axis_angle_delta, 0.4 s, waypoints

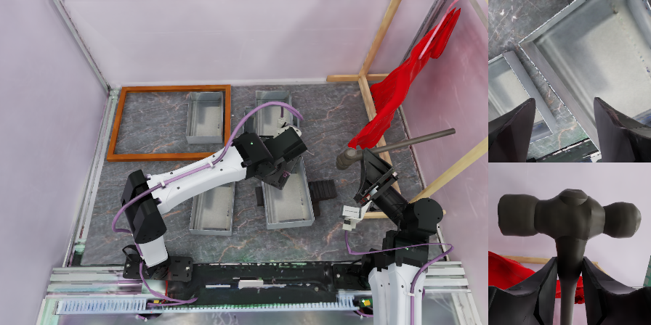R 234 -234 313, 74 67 9, -22 12 97, 26. L 232 -7 202, 48 -17 -86, -45 -89 -7, 59. Camera -165 30 998, 48 4 -88, 5 -100 -2

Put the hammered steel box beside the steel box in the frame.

right position: -0.2 0.1 1.1; rotation: -0.14 -0.99 0.00 2.7; gripper: 0.0
left position: 3.6 -3.0 0.1; rotation: 0.03 0.08 -1.00 40.1; gripper: 6.0
